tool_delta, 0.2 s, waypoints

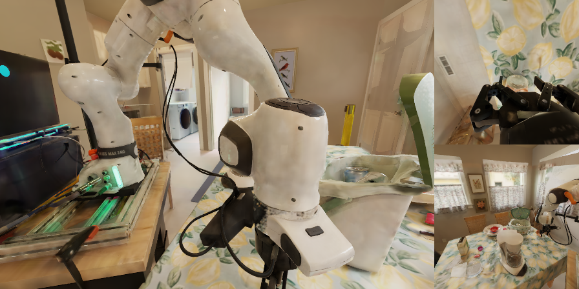R 86 356 228, -2 100 1, 46 0 89, 85. Camera 407, -1 27 96, 100 4 0

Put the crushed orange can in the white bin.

R491495516500500500501
